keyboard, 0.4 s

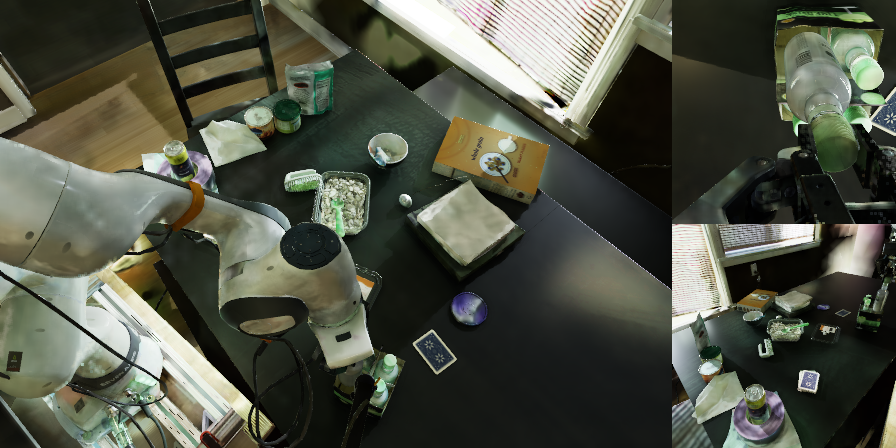R 27 812 241, 18 98 -9, 46 -1 89, 26. Camera 1086, 0 85 53, 100 0 0

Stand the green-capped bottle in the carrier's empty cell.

> f35 x17
